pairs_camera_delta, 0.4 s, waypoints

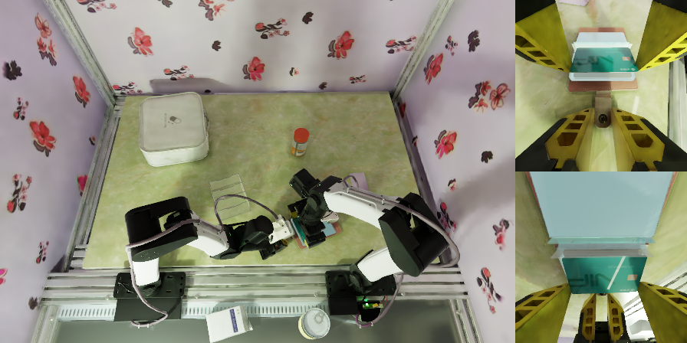R 137 180 978, -19 56 80, 39 79 -47, 84. L 77 210 987, 70 9 71, 36 81 -47, 20. Camera 972, 0 -50 -87

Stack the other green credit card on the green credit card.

R: position x=+2 y=-1 z=+2 rotation rx=+0.7 ry=+0.7 rz=-0.1 grip=-4 | L: position x=+1 y=-1 z=+0 rotation rx=-0.1 ry=-0.1 rz=-0.5 grip=-5
